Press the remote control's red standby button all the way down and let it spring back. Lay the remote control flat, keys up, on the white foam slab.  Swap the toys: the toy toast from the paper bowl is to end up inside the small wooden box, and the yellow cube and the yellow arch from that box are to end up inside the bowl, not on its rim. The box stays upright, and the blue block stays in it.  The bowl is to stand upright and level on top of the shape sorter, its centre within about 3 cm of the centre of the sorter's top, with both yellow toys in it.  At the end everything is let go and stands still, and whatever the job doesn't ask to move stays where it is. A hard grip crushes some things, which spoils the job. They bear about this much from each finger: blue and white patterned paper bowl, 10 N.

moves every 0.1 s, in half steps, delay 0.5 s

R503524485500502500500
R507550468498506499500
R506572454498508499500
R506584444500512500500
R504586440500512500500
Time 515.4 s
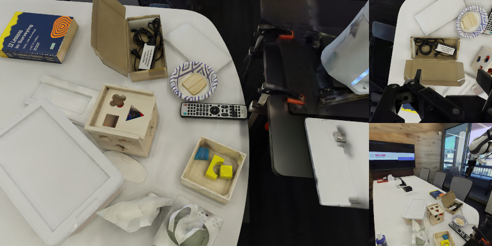C564 R487562409492600502516503401087e597460362

R502564453500510500500
R503562456500512500460
R503564456500512500460
R504572450499514502460
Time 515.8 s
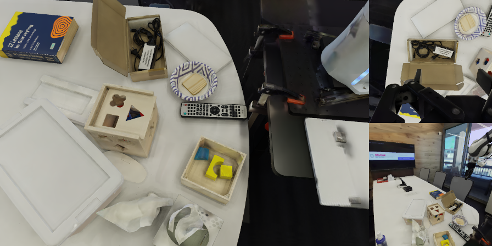C564 R488571404494600502514502401087e596460362

R503560456499510502460
R504564454499512502460
R503568452499512502460
R505576446499514502460
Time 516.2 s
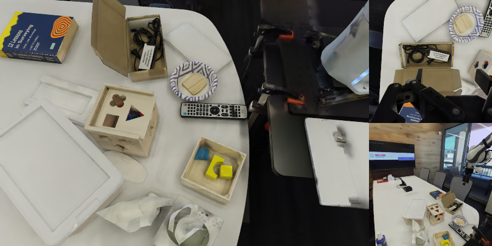C564 R489580398495600502510502401079e593460362

R502562453499512502467
R503564452498512499477
R501568451497512501487
R502576446497512501500
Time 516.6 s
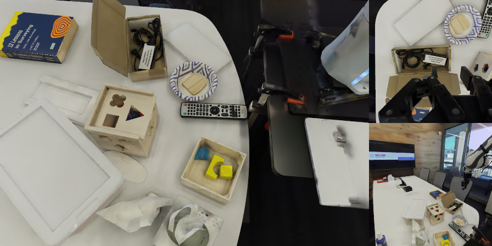C564 R490590392496600502506502400038e589460361

R501564455499512502500
R504566454500512500500
R503568452498512499500
R504576447497514501500
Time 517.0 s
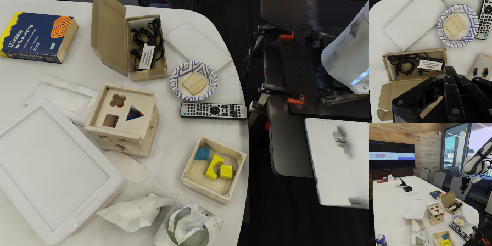C564 R492601385497600502502502400000e582462361

R501564455497512501500
R504568454498512499500
R502570453500512500500
R504578447500514500500
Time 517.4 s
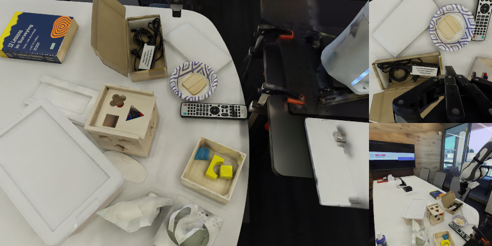C564 R493612378497600502498502400000e575464360

R502564453499512502500
R502568453497512501500
R503572452498512499500
R503578449498514499500
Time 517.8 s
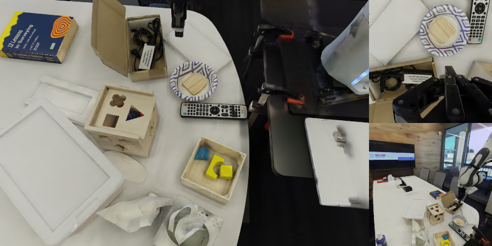C564 R494622372498600501493501400000e566467358

R497566457500512500500
R496570455500512500500
R495574453499512502500
R494576451497514501500
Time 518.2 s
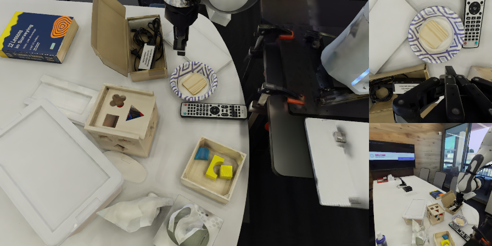C564 R496632365499600501489501401000e558472356

R495568456498512499500
R494560462498512499500
R490550467499510502500
R490542472499510502500
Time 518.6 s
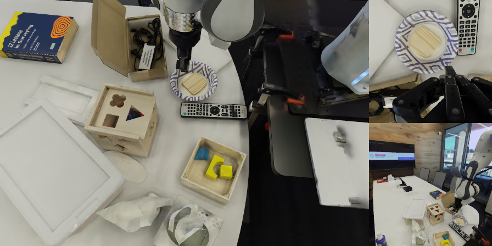C564 R498642359500600501485501401000e550478353

R492536476499508502500
R493530478499508502500
R492526480499508502500
R492522480499508502500
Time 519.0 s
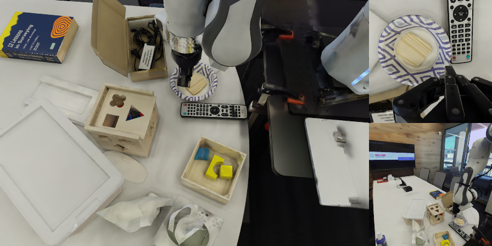C564 R499651353501600500482501402000e543485351

R493520481499506502500
R493520481499506502500
R494518484500506500500
R493512486500506500500
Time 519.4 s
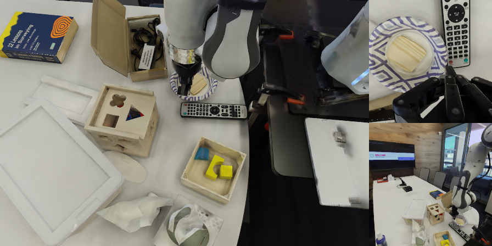C564 R499655351501600500480500402000e539488350

R493508488499506502500
R494504491
R494502494
R494502494
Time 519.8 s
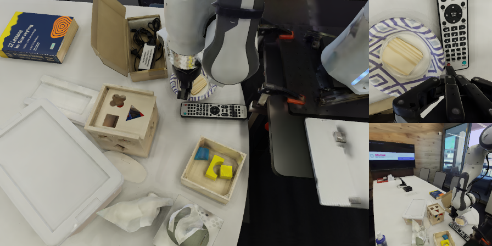C564 R499657350501600500479500402000e538490349

R494502494
R496502495
R498502496
hold
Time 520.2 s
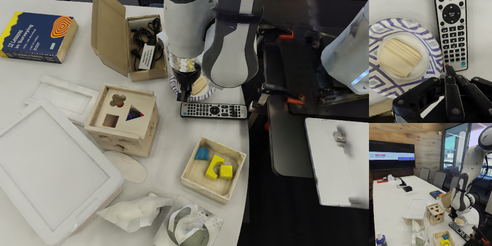C564 R499658349501600500478500402000e537491349

hold
hold
hold
R500512500
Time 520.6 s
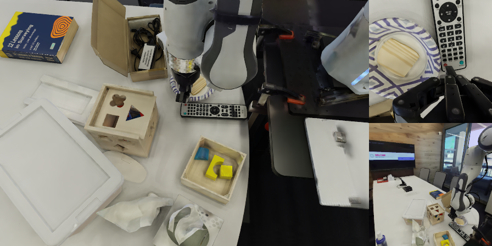C564 R498659348501600499477500403000e537492348

R498522499
R499530497
R499528497
R498526499
R497524501
R497522501
R497522501
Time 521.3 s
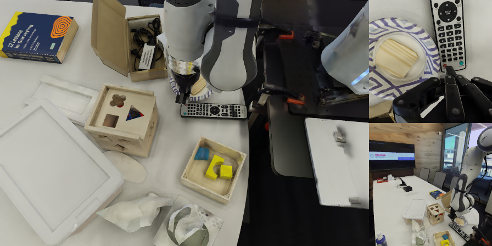C564 R498660348501600500477500403000e536493348

R499522502
R499516502
R499512502
R499512502
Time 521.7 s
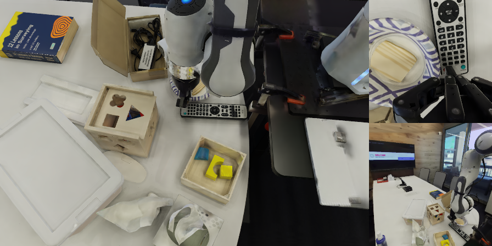C564 R498664347501600500477500403000e534496348

R499512502
R499512502
R499512502
R499512502
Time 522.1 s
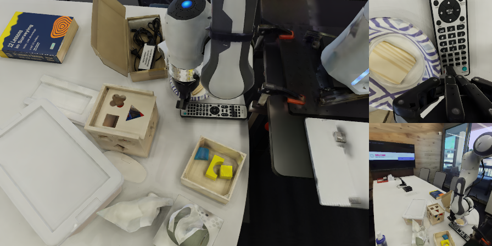C564 R498665347500600500477500403000e533498348

R499512502
R499512502
R499512502
R499512502
R499512502
R499512502
R499512502
R499498502
R499484502
R502472501
R504458501
R521446497500496493540
R541438496497492486540
R573440491497488476540
R597444487497482469540
R589452489496482473540
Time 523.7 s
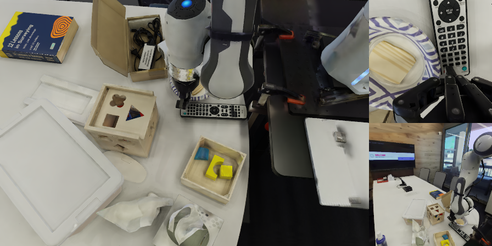C564 R498665347500600500476500403000e533497348

R586462490496480473540
R582472492496480473533
R577478493498480474523
R568478495498482477514
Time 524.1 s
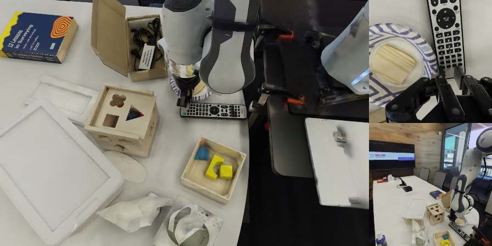C564 R503660346508600498478500403032e536493348

R554486498498482482500
R544490498499484483500
R536494500498486484500
R531498501500486486500
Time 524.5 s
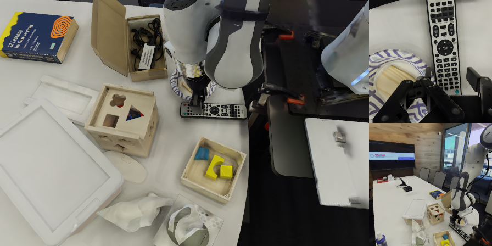C564 R512659344518598497483500402066e539489348

R525502502499486487500
R522506503499486487500
R519508503499486487500
R517504504499488487500
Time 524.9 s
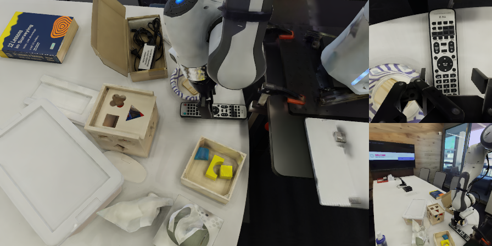C564 R519659343527596497487500401075e539490348

R512500503499490490500
R508496506500490493500
R508492506499492494500
R508492506501492496500
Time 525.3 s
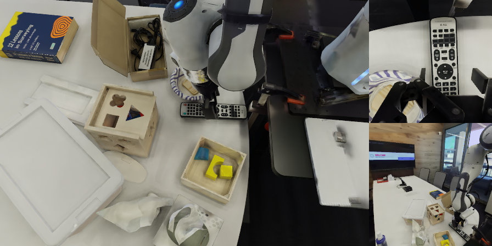C564 R521661343530595497489500401075e538490348

R508490506501492496500
R506490506501492496500
R503490507501494496500
R500492507
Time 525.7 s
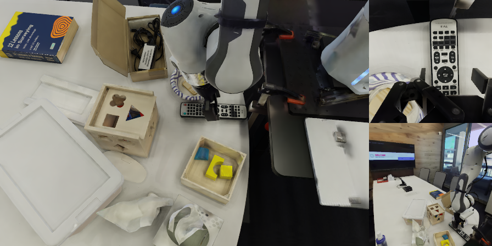C564 R522662342532595497490500400075e537492348

R500492507
R501494503
R502494501
R503496499
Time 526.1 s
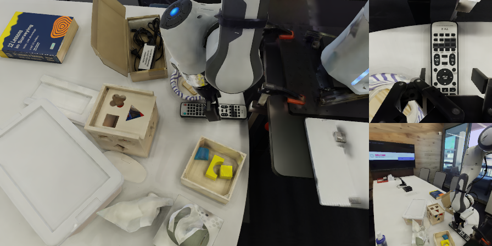C564 R523662342535594497493499400075e537492348

R504498501
R504498501
R504500501
hold
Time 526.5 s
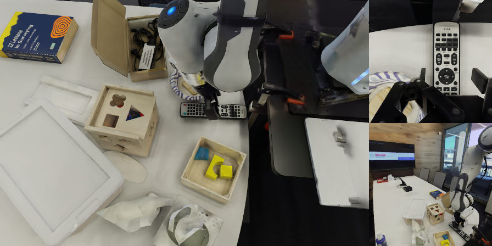C564 R523661343535594498495500400075e537491348

hold
hold
hold
hold
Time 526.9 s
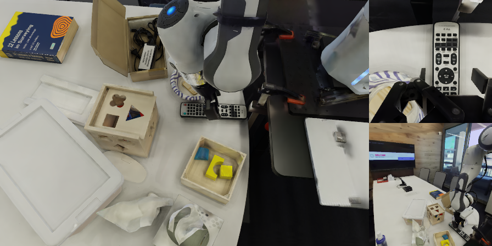C564 R523661343535593498495500400075e537491347

R503518499
R507536500501502503500
R512552501
R514566500
R509558497
R503546495
R493532493
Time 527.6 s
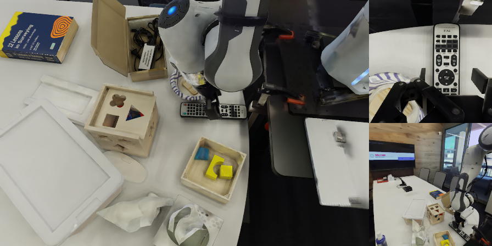C564 R524661343536593498495500400075e537492347

R487524491
R487520491498502503460
R488520490498502503460
R492518490499502502460
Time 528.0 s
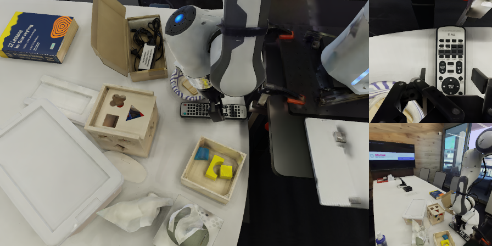C564 R527666344536593499495501400075e535495347

R496516492497502501460
R498510496498504499460
R498510496498504499460
R498510496498504499460
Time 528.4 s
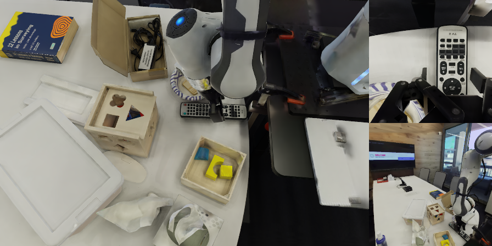C564 R526667344535594499495501400066e534496347

R498510496
R498510496
R498510496
R498510496
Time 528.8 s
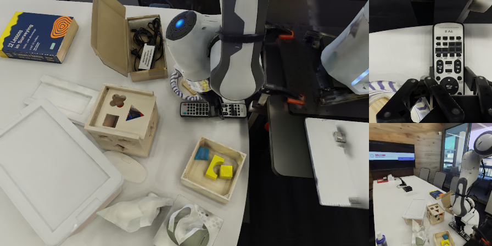C564 R526668343535594499495501400050e533497347

R487498487
R475484476
R466468482498506499490
R465450491498510499490
R475428534499522497490
R483408573501534496490
R490394609501542496490
R496386629501546496490
R508406594498534496490
